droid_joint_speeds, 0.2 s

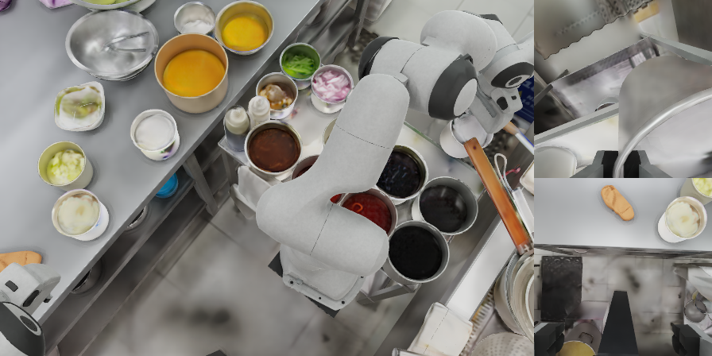R joints 1 -39 0 -159 -1 120 44, -326 -233 357, 0 1 -100, -4 100 1, 78. L joints -77 57 -30 -88 31 106 42, 93 804 55, -17 -46 -87, 91 -42 4, 3. Camera 31 27 1306, -18 23 -96, 78 62 0

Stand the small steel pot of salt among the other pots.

[0.00, 0.00, 0.00, 0.00, 0.00, 0.00, 0.00, 0.00, 0.17, -0.12, 0.04, -0.05, 0.02, -0.03, 0.22, 1.00]
